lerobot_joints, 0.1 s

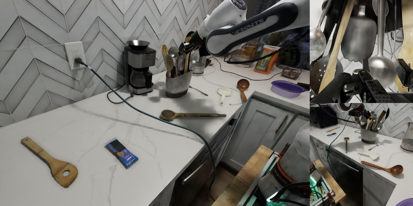R joints -8 -14 4 -134 -8 167 10, 637 -45 253, 71 -10 -70, 12 99 -1, 39. Camera 77 617 468, 64 -55 -54, -62 -78 6
{"j1.pos": -8.2, "j2.pos": -13.6, "j3.pos": 3.6, "j4.pos": -133.7, "j5.pos": -8.4, "j6.pos": 167.4, "j7.pos": 10.0, "grip.pos": 46}

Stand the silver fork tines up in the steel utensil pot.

{"j1.pos": -3.2, "j2.pos": -18.7, "j3.pos": -4.3, "j4.pos": -136.9, "j5.pos": -0.6, "j6.pos": 159.8, "j7.pos": -1.8, "grip.pos": 46}
